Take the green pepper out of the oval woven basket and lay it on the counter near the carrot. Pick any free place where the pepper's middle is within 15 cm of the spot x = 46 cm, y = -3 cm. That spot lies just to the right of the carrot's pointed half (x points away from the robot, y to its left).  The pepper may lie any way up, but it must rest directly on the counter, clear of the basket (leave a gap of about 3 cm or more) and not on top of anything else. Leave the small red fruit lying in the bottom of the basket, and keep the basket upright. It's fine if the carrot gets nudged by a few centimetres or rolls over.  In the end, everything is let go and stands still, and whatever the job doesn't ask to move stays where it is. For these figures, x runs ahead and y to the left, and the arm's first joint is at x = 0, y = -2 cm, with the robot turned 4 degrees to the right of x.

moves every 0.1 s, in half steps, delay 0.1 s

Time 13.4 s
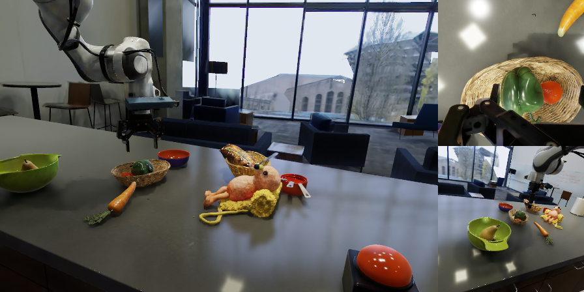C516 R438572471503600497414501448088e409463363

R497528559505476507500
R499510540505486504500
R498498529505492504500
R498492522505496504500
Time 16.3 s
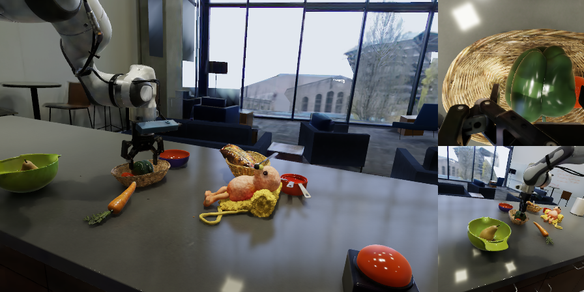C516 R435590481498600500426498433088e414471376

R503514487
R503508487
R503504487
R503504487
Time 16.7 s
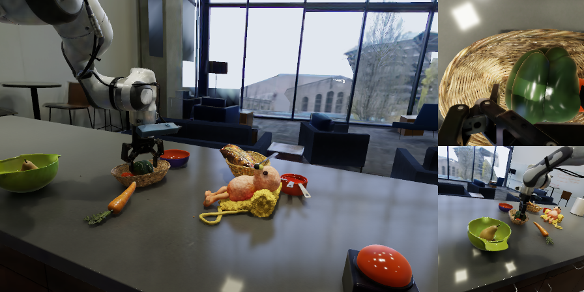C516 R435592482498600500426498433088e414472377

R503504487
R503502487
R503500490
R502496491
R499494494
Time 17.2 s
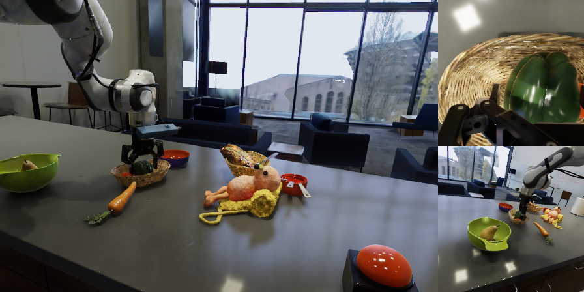C516 R435593481499600500427499432088e414472377

R501492496
R500494497
R500496497
hold
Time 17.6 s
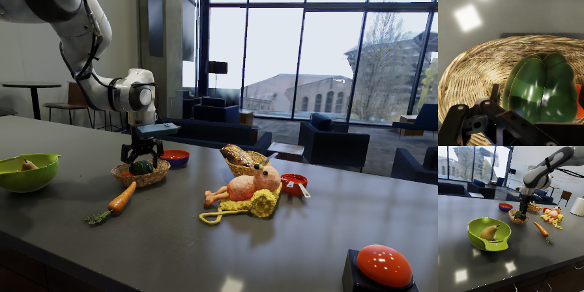C516 R435592480500600500427500432088e414471377

hold
hold
hold
hold
R500500503500502500460
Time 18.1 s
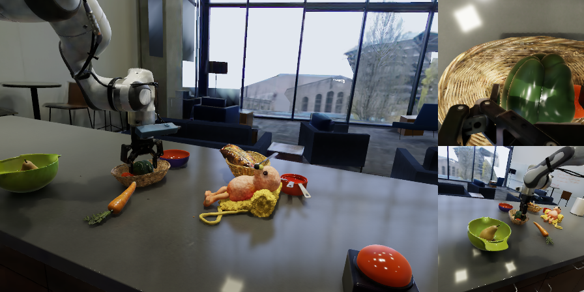C516 R435592480500600500427500432088e414471376

R500500503500502500460
R500500503500502500460
R500498503500500500460
R502488501500500500460
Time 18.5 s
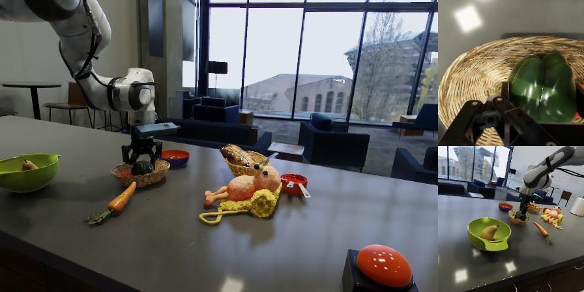C516 R435592480500600500426500432070e414471376

R502476501500500500460
R502434501500500500460
R500396500
R501378488
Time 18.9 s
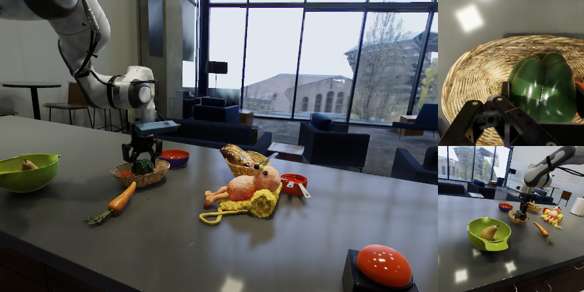C516 R436589480500600501426501433070e413470375

R504374478
R505404468
R507436462
R505468468496498505490
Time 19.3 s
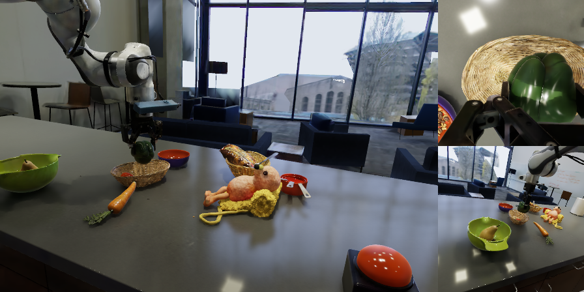C516 R437572478502600501426503433070e411465368

R501490476498498506490
R498500483497498508490
R497502488498496506490
R495500491498496506490
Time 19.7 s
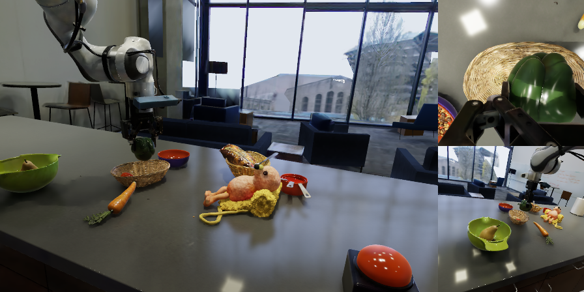C516 R438570476503600500425502433069e410464365

R496498492498496506490
R495496493499498507490
R497496495
R497496498
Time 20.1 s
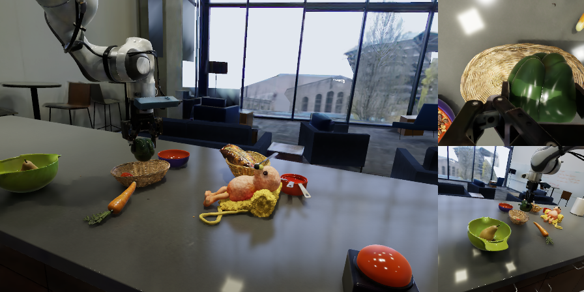C516 R438570475501600500426501433069e410464365

R496498499
R494498501
R494500501
hold
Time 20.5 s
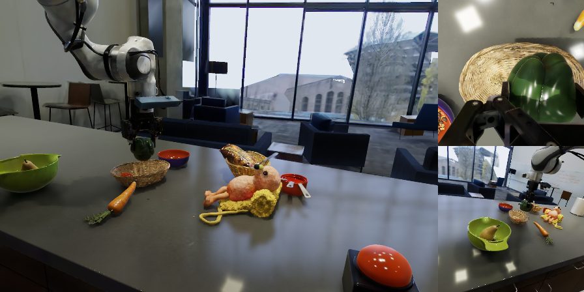C516 R437569475500600500426500432069e410463365

hold
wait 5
R511496470
R520494442
R536492399
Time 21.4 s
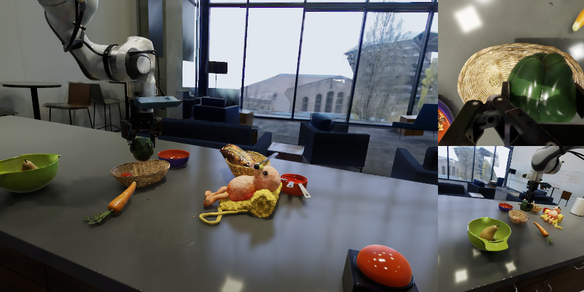C516 R437569473499600500426499433069e410463363

R548488365
R554492344
R554498334
R551508331505498497490
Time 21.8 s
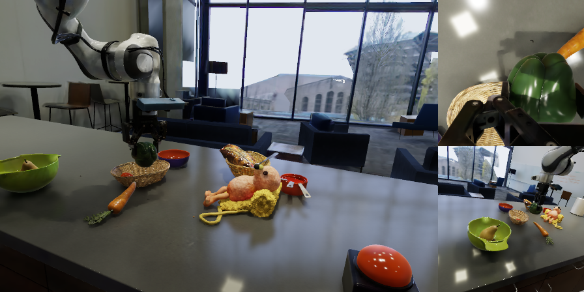C516 R444569456499600497425497433069e408458353

R550514333505496497490
R546532341507496498490
R546544348507496498490
R537566379507496498490
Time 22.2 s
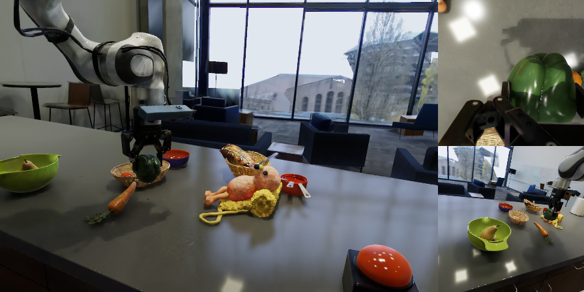C516 R452572431499600497425497433069e403455338

R528580410507496498490
R518582448505496497490
R513578477505496497490
R512562497505496497490
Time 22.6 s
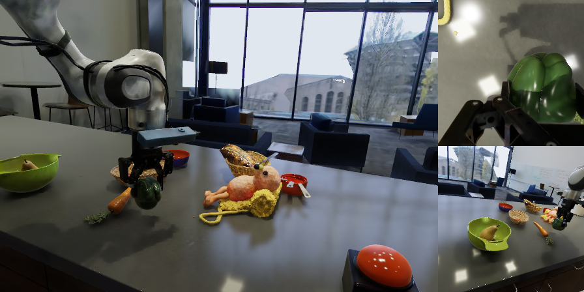C516 R455583415498600498425498434069e402454333

R514552508502496497490
R516540512
R517530514
R518522516
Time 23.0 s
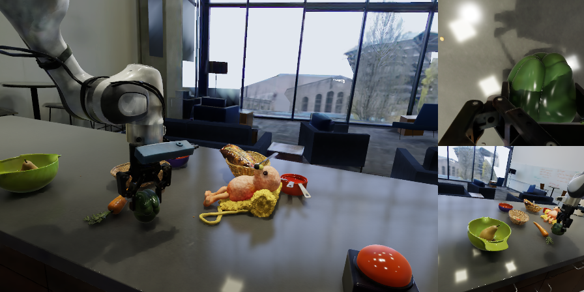C516 R455590414499600498425498434069e403454335

R518516516
R516512515
R516508515
R516506515
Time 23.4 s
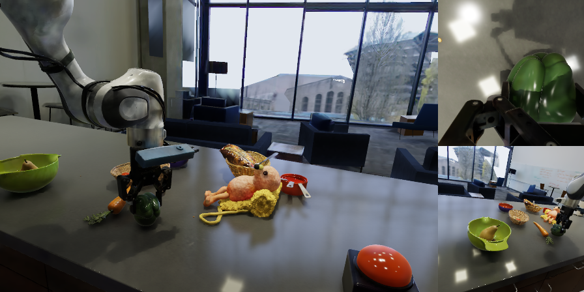C516 R455592414499600498425498434069e404455337

R516504515
R516504515
R514504511
R511504509
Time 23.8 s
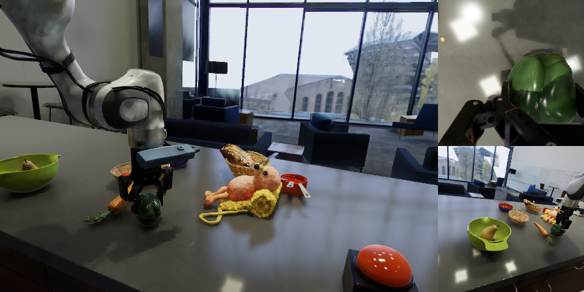C516 R456593414499600499426499433069e405455338

R508502509
R504498508
R502498507
R499498504
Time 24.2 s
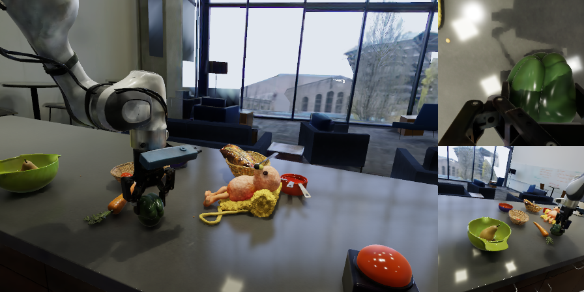C516 R457593415500600500426500433069e406455339

hold
hold
R498498496
R498498496
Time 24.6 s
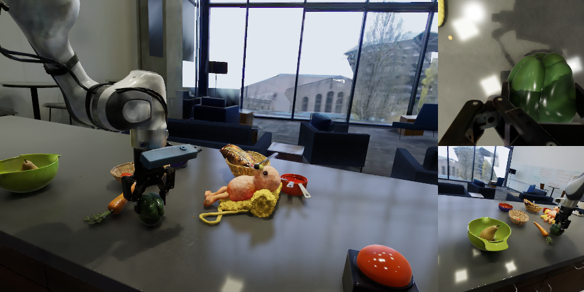C516 R457593416500600500427500432069e406455339

R498498496
R498498496
R498498496
R497498498
R497498498
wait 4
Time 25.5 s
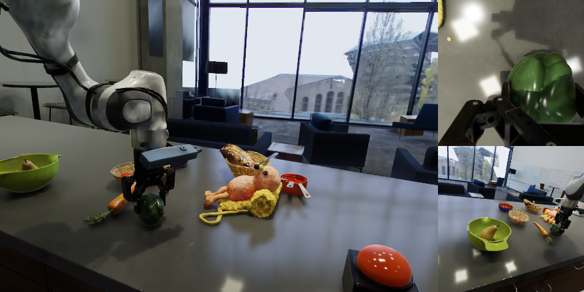C516 R457593416500600499426499432069e406455339

R498498499501500498519
R500496500501500498519
R500490500501500498519
R498484499502500501512
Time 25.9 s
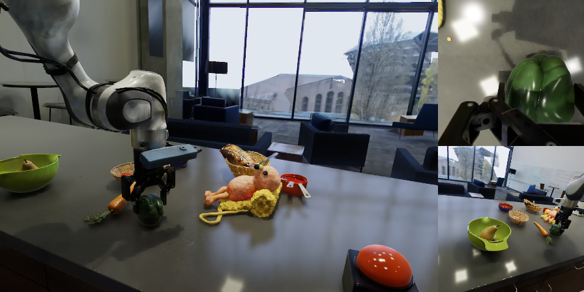C516 R457593416500600499426500432080e406455339

R498446499
R498408499
R500380500
R500368500
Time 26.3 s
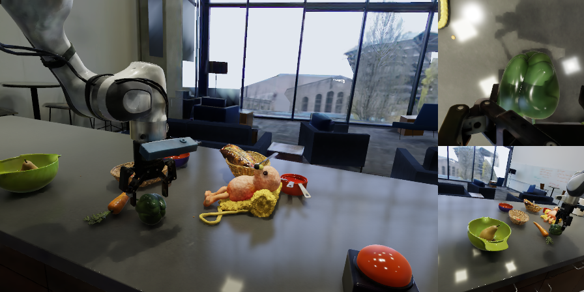C516 R457586416499600499426499432088e403454335

R500392497
R500420497
R500458497
R501486498
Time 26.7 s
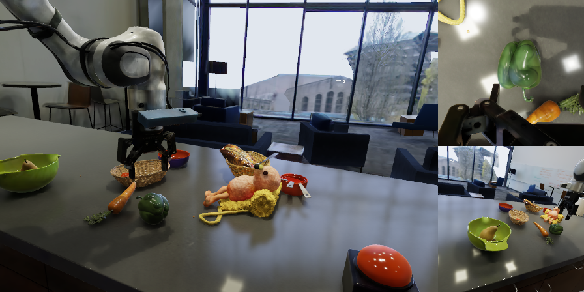C516 R457570416500600500426500432088e397454325

hold
R504506501
R504506501
R506506502
R505506504
R503506502
R503506502
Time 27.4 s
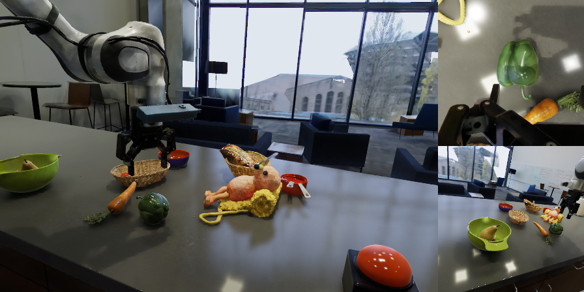C516 R457568415500600500426500433088e397454324

R505504504
R503500505
R503498505
R503498502
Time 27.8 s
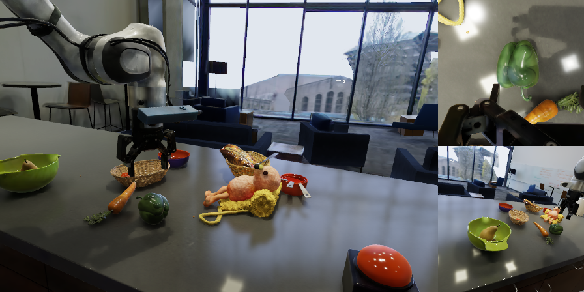C516 R457569415499600500426499433088e397454324

hold
hold
hold
hold
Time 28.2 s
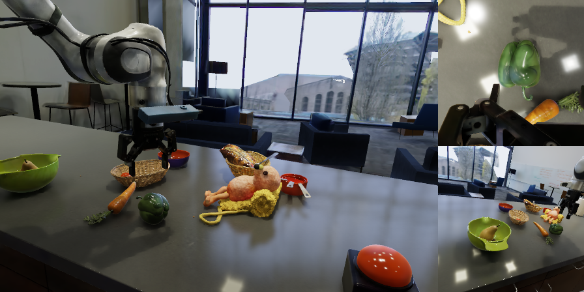C516 R457569416499600500426499433088e397454325

hold
hold
hold
hold
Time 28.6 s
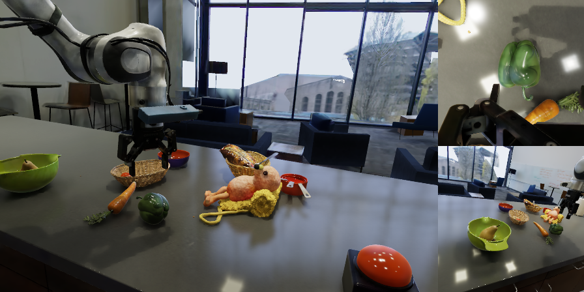C516 R457569416499600500426499433088e397454325

hold
hold
hold
hold
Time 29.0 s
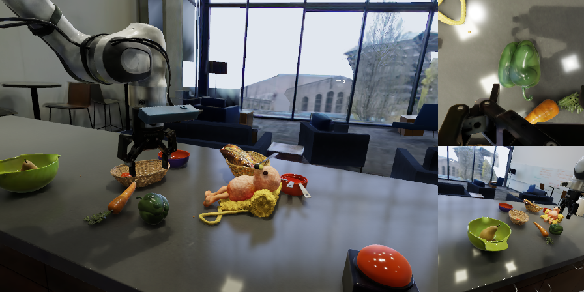C516 R457569416499600500426499432088e397454325

hold
hold
hold
hold
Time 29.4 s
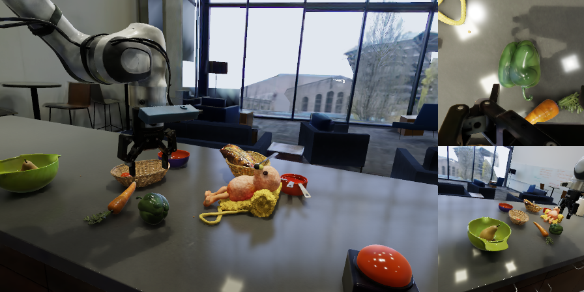C516 R457569416499600500426499432088e397454325

done
